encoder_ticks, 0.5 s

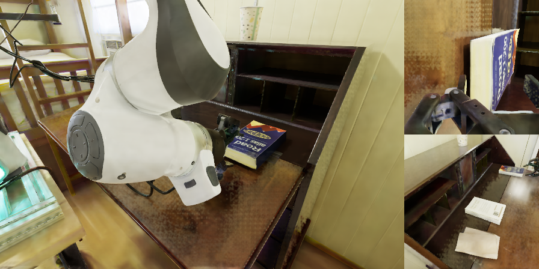R joints -47 31 -17 -124 104 116 -59, 416 -452 28, 89 5 -46, 46 2 89, 68. Camera 67 -669 284, 65 60 -47, 68 -73 0
1511,2405,1852,634,3230,3368,1376,68

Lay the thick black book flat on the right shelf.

1507,2432,1857,644,3255,3367,1354,68
